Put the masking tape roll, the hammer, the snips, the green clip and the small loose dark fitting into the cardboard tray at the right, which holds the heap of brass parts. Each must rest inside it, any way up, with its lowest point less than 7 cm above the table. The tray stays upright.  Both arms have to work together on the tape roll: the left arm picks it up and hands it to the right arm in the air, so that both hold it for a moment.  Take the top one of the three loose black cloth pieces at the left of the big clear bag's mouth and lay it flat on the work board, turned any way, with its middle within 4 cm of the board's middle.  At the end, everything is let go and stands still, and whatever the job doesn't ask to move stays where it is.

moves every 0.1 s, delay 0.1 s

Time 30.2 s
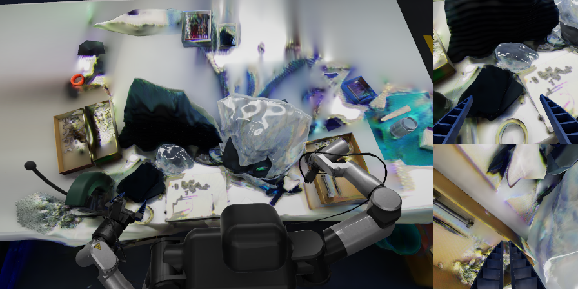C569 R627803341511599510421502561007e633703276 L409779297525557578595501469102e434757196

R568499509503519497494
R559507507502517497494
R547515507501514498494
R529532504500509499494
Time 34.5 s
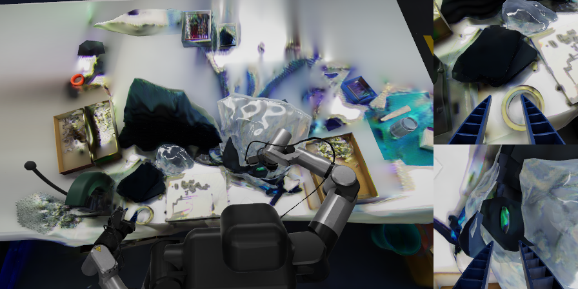C569 R562809342500600501484499599037e608718300 L396811284517569570597501476044e433753192

R495520498e493502504 L493521492497498500500
R500510500e498496503 L497508498
R501502500 L499503500
hold
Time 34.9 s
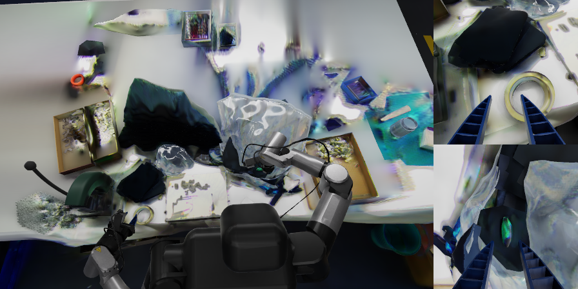C569 R561814342500600500484500599037e605720301 L395816282516571569597500477044e433754193

hold
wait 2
R499507500500499500500 L502507504
R499513499500497500500 L503514507
R500520498 L504522510
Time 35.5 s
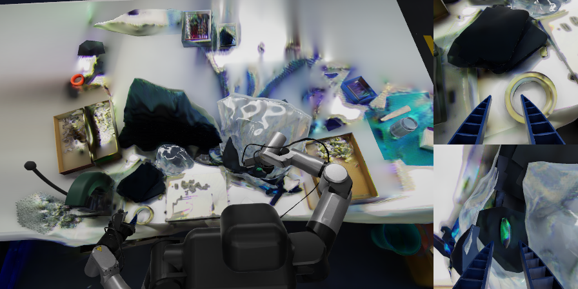C569 R560816342500600500482500598037e604721301 L395819283516571569597500477044e433756195

R500523498500498500500 L504528512
R500519499 L503524509
R501514499 L502516504
R501507500500500500463 L500508500500500500460
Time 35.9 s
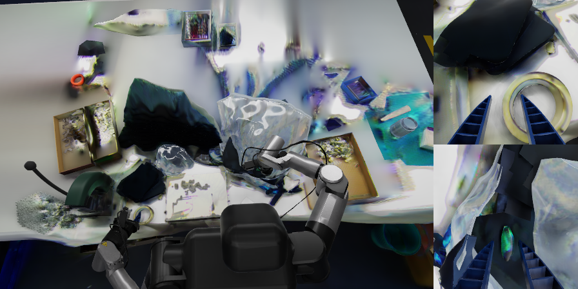C569 R560823342500600500481500598037e603724301 L396828286516571569597500477044e433759198

R501503499500500500463e499497502 L501503500500500500460
R500501500500500500477e499496502 L500500500500500500470
R500500500500500500482 L500500500500500500485
R500500500500500500482 L500500500500500500485
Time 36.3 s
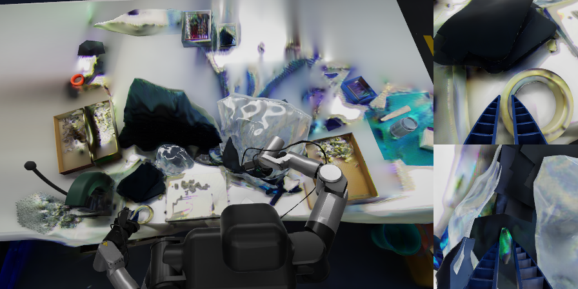C569 R561823341499600500481500598019e603723302 L396829286516571569597500477016e433759199

R500500500500500500482 L500500500500500500485
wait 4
R500493500 L501494501
R500486500 L501487501
R502468501 L503472502
